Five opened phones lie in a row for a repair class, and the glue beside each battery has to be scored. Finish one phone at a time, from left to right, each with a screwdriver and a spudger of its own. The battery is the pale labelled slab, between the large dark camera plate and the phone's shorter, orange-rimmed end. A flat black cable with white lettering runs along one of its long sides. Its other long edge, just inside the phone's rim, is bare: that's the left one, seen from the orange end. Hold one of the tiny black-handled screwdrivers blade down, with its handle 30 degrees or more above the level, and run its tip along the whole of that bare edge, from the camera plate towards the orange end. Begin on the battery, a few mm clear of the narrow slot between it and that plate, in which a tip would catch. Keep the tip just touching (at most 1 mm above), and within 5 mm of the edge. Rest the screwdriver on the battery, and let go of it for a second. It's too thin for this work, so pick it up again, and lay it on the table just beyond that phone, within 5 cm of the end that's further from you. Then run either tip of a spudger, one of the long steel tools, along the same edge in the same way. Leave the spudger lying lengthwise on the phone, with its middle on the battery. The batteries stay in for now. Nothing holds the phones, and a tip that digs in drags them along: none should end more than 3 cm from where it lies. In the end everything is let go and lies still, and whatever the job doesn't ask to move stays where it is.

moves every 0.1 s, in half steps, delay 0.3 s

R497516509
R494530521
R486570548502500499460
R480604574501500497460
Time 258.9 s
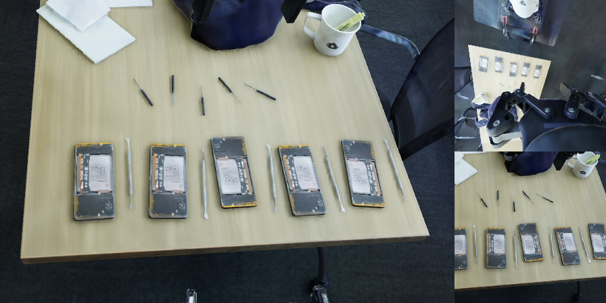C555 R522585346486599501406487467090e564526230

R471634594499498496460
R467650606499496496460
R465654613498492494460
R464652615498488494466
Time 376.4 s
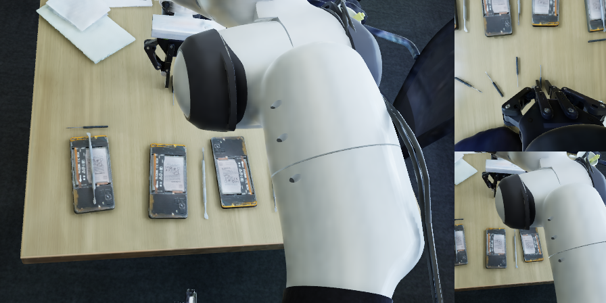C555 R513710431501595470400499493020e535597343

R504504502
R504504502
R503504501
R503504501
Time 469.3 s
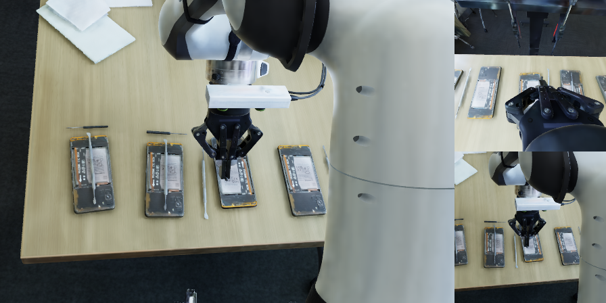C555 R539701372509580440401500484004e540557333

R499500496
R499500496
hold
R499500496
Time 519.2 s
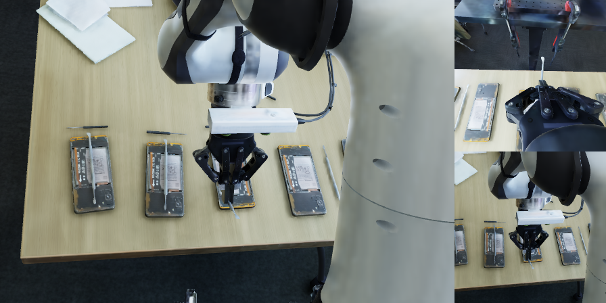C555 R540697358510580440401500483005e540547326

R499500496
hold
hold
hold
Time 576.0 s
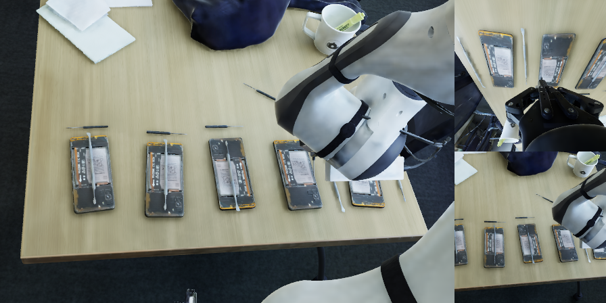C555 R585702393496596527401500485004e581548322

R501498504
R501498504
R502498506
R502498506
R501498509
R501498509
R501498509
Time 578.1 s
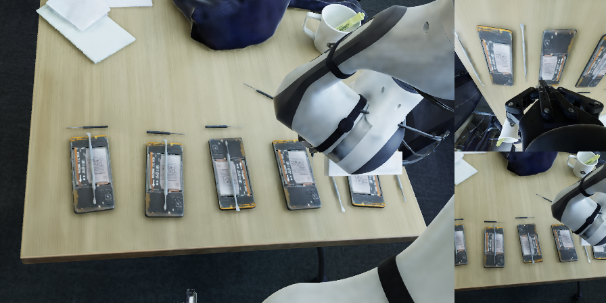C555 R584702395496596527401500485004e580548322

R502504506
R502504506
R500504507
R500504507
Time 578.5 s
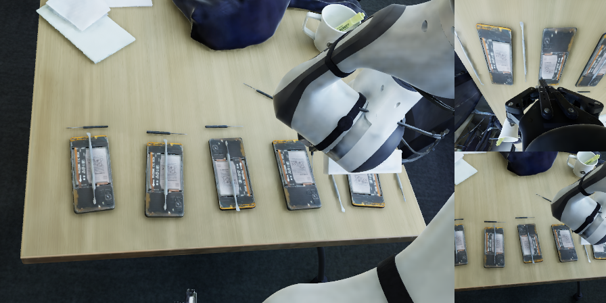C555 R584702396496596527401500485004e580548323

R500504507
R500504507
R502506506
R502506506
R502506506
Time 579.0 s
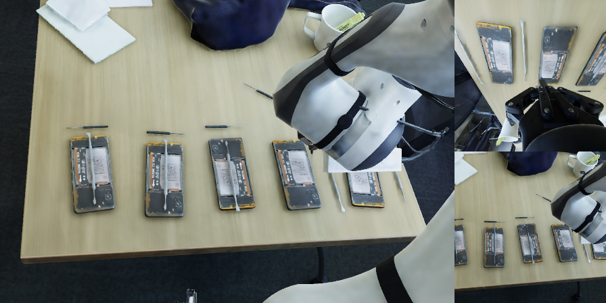C555 R584701397496596527401500485004e579548323

R500506507
R500506507
R500504507
R499504506
R499502506
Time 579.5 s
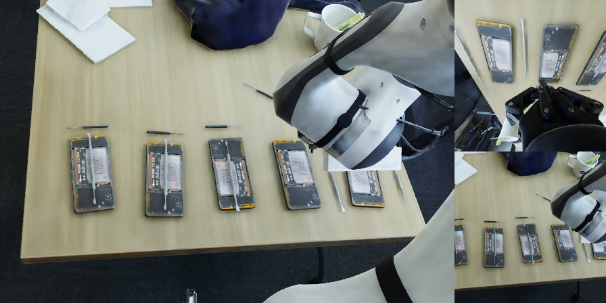C555 R584702397496596527401500485004e579548323

R501502504
R501502504
R501504504
R501504504
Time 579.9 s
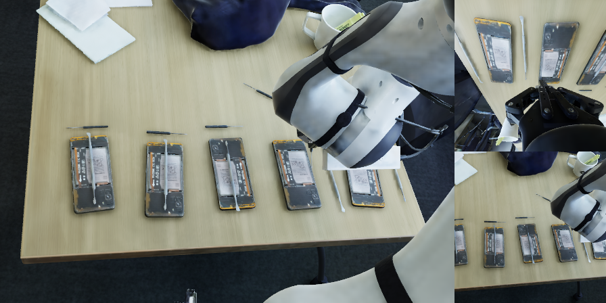C555 R584702398496596527401500485004e579548323

R499504506
R499502506
R499502506
R499502506
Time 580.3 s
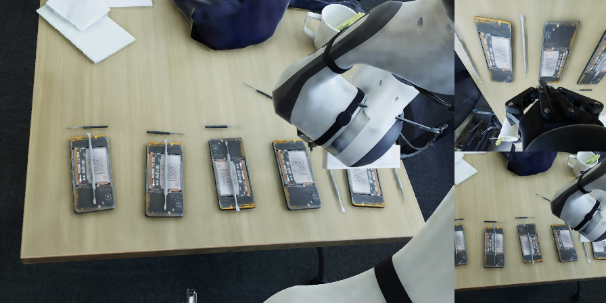C555 R584702398496596527401500485004e579548324

R501502504
R501504504
R501504504
R501504504
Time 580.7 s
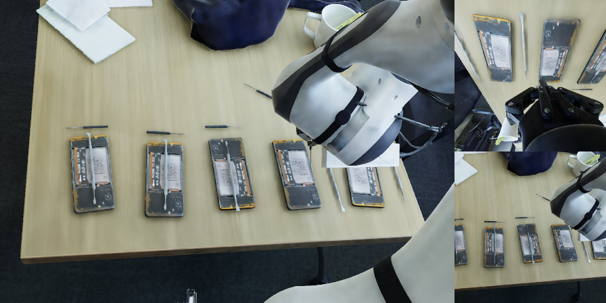C555 R584702399496596527401500485004e578548324

R501502504
R501502504
hold
hold
hold
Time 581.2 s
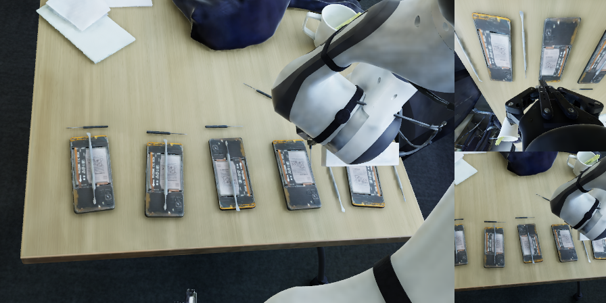C555 R584702400496596527401500485004e578549324

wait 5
R500500500
R498502501
hold
R498502504
R498500504
R499500506
R499500503
R499500503
R499500503
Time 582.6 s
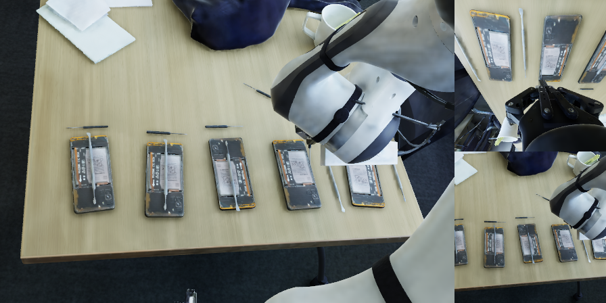C555 R583702400496596527401500485004e578549325

R498500504
R498500504
R498502504
hold
R499502503
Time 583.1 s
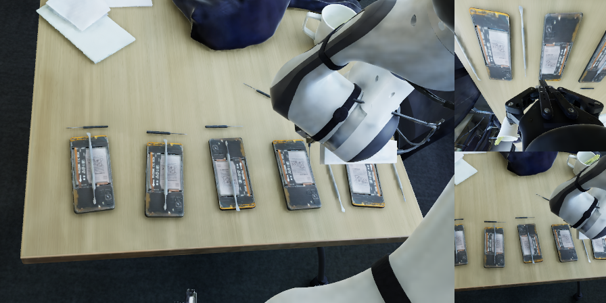C555 R583702401496596527401500485004e578549325

R499500503
R498500504
R498500504
R498500504
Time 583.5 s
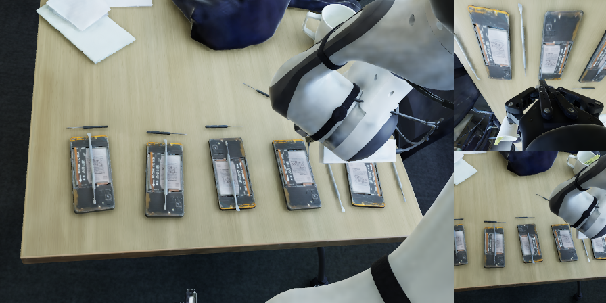C555 R583702402496596527401500485004e577550325

hold
R498502504
hold
R498502504
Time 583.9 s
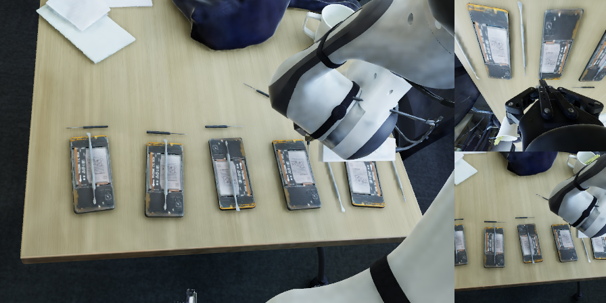C555 R583702402496596527401500485004e577550325

hold
R499500503
R499500503
hold
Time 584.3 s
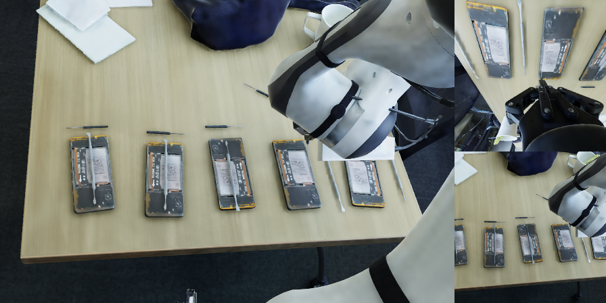C555 R583702403496596527401500485004e577550326

R499500503
R498500504
R498500504
R498500504
R499500503
R499502503
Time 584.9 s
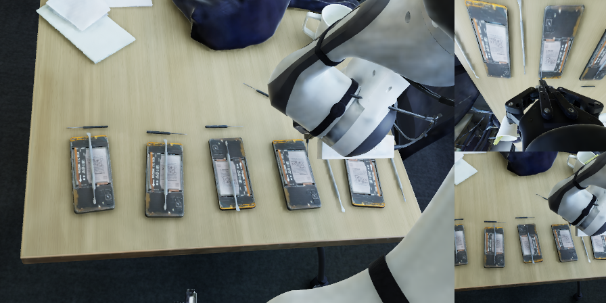C555 R582702404496596527401500485004e576550326

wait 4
R501500502
R499500503
hold
R499500503
R499500503
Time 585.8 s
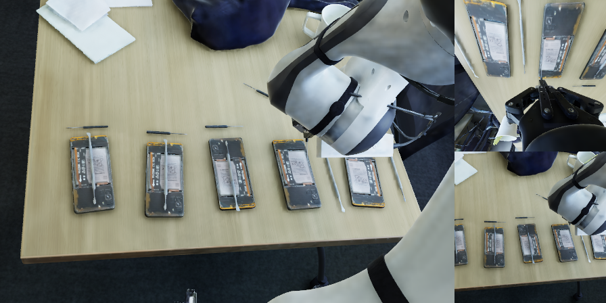C555 R582702404496596527401500485004e576550326

R499500506
R499500506
R499500506
hold
hold
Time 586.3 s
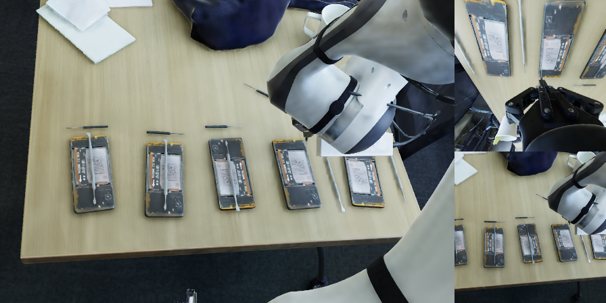C555 R582702405496596527401500485004e576550326

R499500503
hold
R501500504
R501500504
R501500504
R499500503
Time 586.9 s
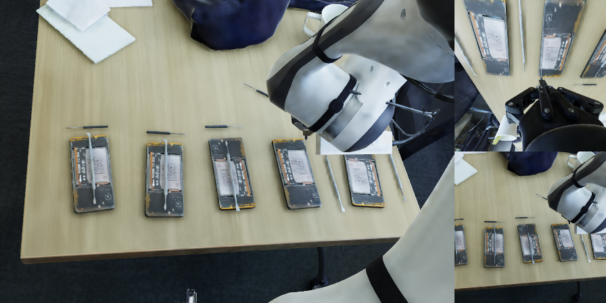C555 R582702406496596527401500485004e576551327

R498500504
R498500504
R498500504
R499500503
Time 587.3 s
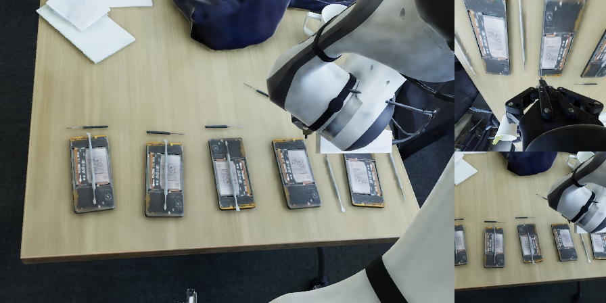C555 R582702406496596527401500485004e575551327

R501500504
hold
R501500504
hold
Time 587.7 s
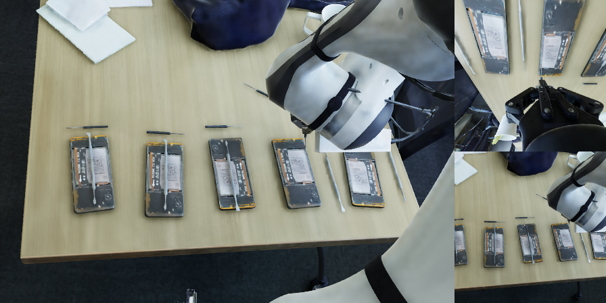C555 R582702407496596527401500485004e575551327

R499500503
R498500504
R498500504
R499500506
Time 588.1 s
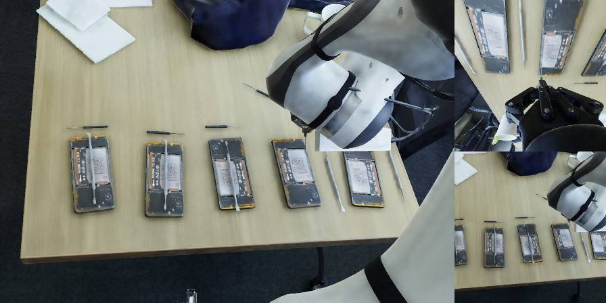C555 R582702407496596527401500485004e575551327

R501500504
R501500504
hold
R499500503
R499500503
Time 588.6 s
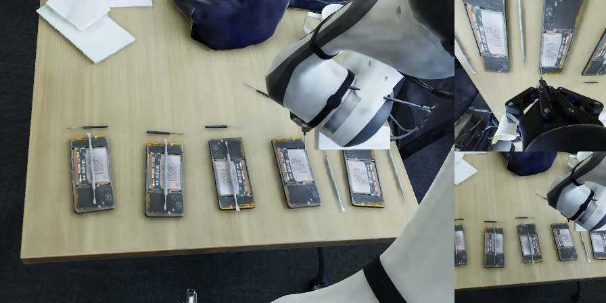C555 R581702408496596527401500485004e575551328

R499500503
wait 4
R499500503
hold
R499500503
R499500503
R499500503
R499500503
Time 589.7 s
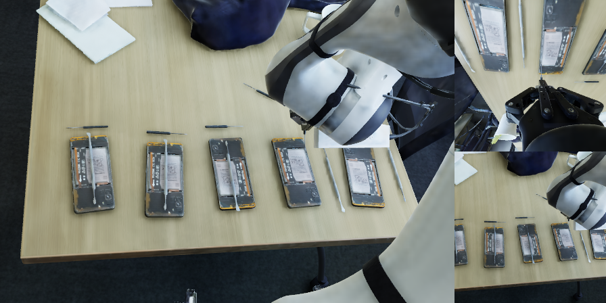C555 R581702409496596527401500485004e574552328

R501500504
R501500504
R501498504
R499498503
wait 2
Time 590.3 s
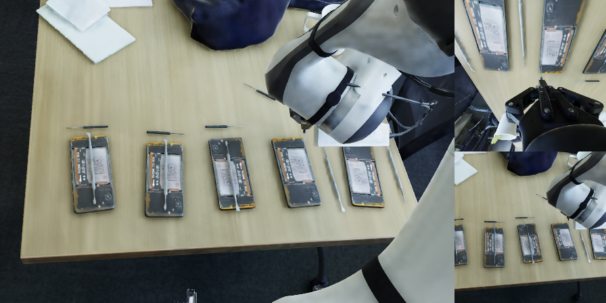C555 R581702410496596527401500485004e574552328

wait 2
R501482494
R502466489
R505456461
R511448433
R513446405
R511450411
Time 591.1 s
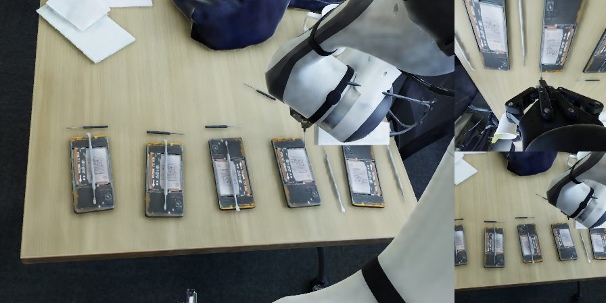C555 R581702410496596527401500485004e574551327

R512466406
R509480402503496498496
R510492400505494497496
R509496412505494497496
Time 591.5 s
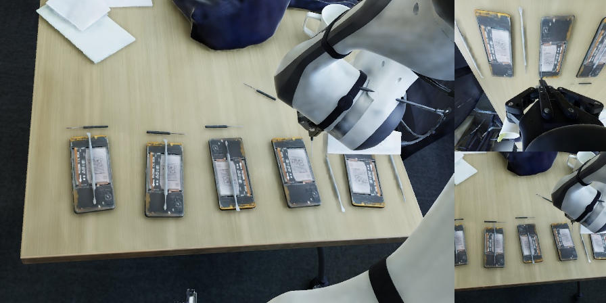C555 R584698401495597525401499487004e576546322

R507506435505494497496
R503512457505494497496
R499508477506492498496
R493504490508492497496
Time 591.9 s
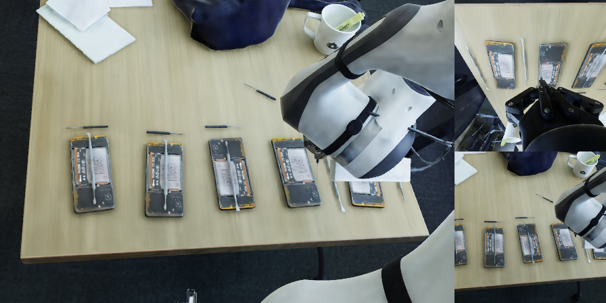C555 R586699388495597525401498488004e580544318

R494500499508492497496
R496496501508494497496
R497496502506494498496
R497494502506494498496
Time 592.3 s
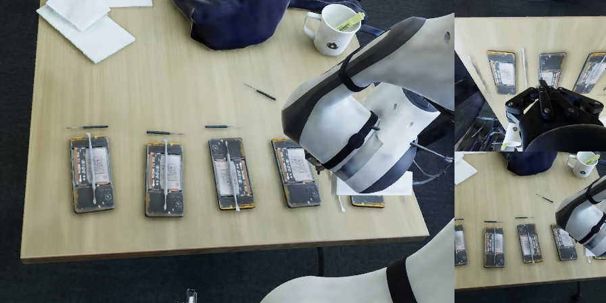C555 R586701384495597525401498487004e583544318

R498496501505494497496
R498498501503496498496
R497498502503496498496
R497500502
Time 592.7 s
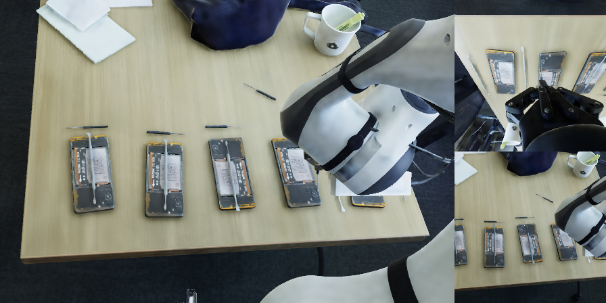C555 R586701385495597525401499486004e583545318

R497500502503496498496
R496500505503496498496
R496500505503496498496
R497500507503496498496
R496500508503496498496
R497500509503496498496
R497500509503496498496
R498500511503496498496
R498502511
R498502511
R498502511
R499500510
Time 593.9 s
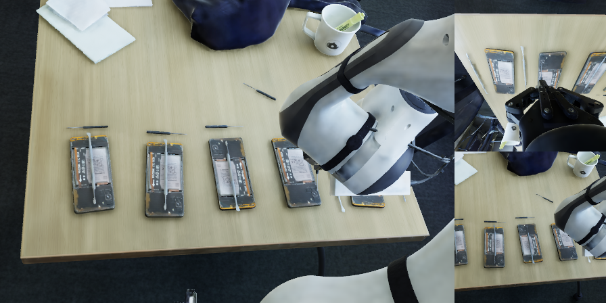C555 R586701385495597526401499486004e583545318

R499500510
R499500510
R499500510
R501502509
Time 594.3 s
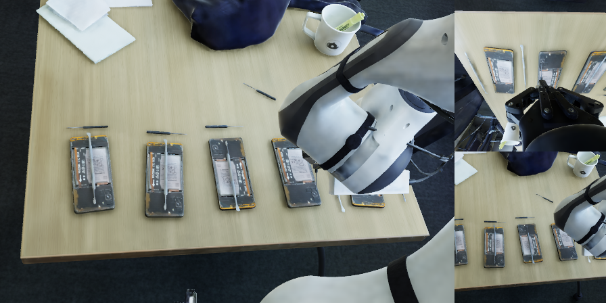C555 R585701386495596526401499486004e583545319

R502502506
R503502505
R503502505
R504500507
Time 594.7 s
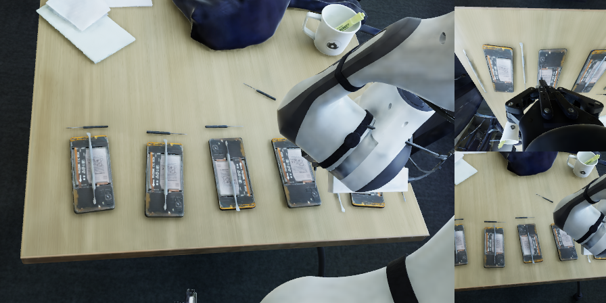C555 R585701387495596526401499485004e583545319

R503500505
R503500505
R503502505
R502502503
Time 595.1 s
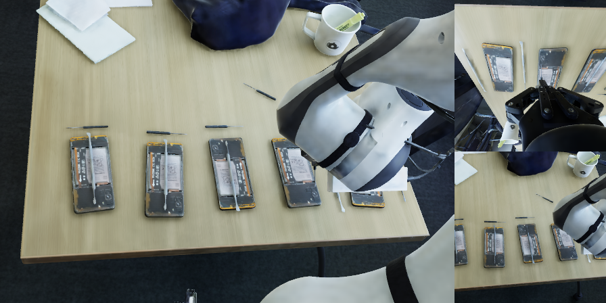C555 R585701387495596526401499485004e583546319

R502502503
R502502503
R503500505
R503500505
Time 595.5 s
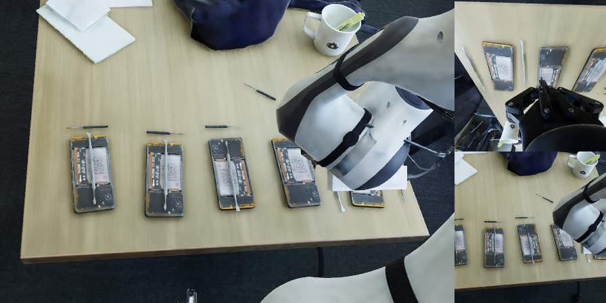C555 R585701388495596527401499485004e583546319

R502500503
R501502504
hold
R501502504
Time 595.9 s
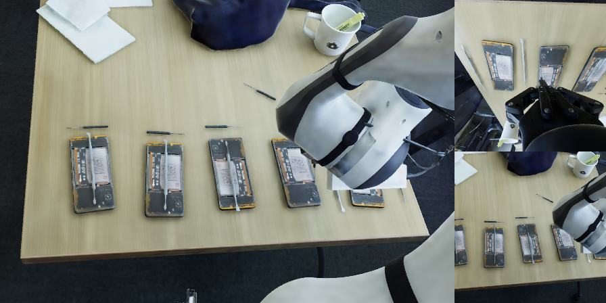C555 R585702389495596527401500484004e582546320

R502502503
R502500503
R502500503
hold
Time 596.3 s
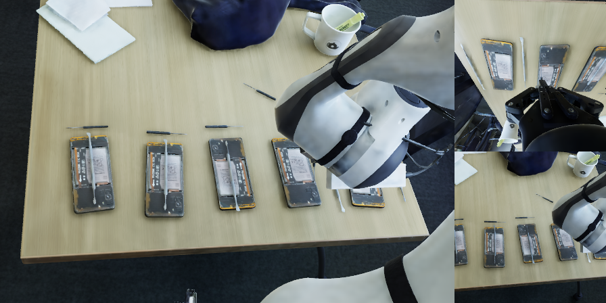C555 R584702389495596527401500484004e582546320

R499500503
R499502503
R499502503
hold
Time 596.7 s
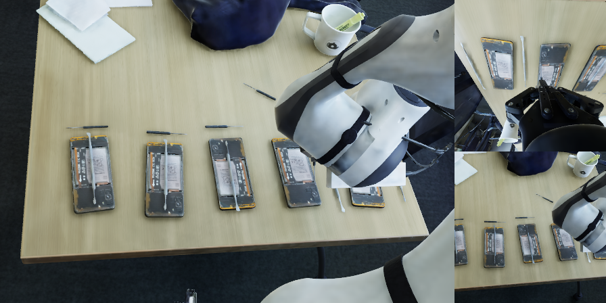C555 R585702390496596527401500484004e582546320

hold
hold
hold
hold
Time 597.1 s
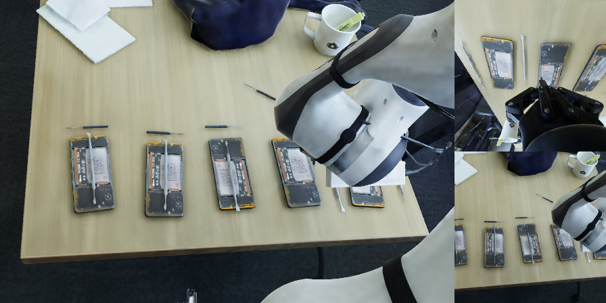C555 R585702390496596527401500484004e582547321

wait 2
R498500501
hold
R499500503
hold
R499500503
R499500503
R498500504
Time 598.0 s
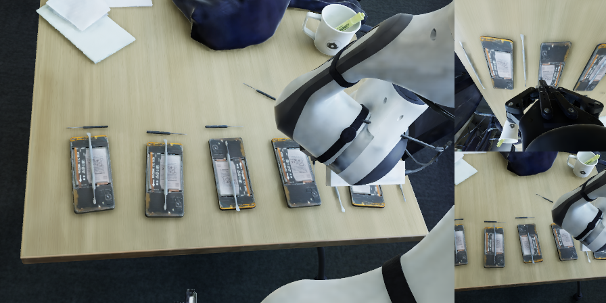C555 R585702391496596527401500484004e582547321

R498502504
R498502504
R499502503
R499502503
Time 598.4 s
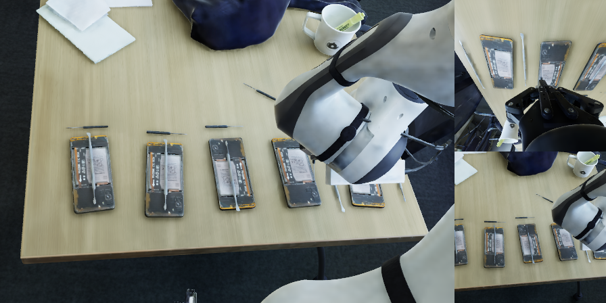C555 R585702391496596527401500484004e581547321

R499502503
R501502504
R501502504
R501502504
R499500503
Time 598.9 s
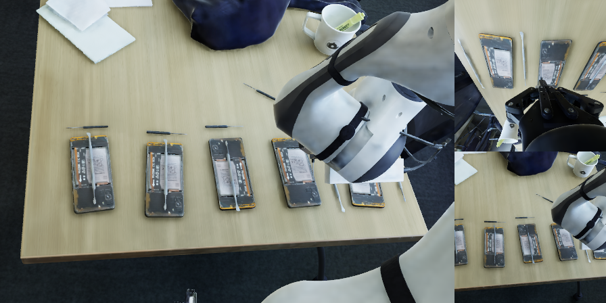C555 R584702392496596527401500484004e581547321

R499500503
R498500504
R498500504
R498500504
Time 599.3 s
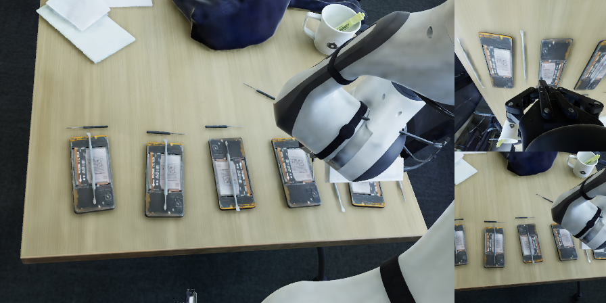C555 R584702392496596527401500484004e581547322

R499500503
R501500504
hold
R501500504
hold
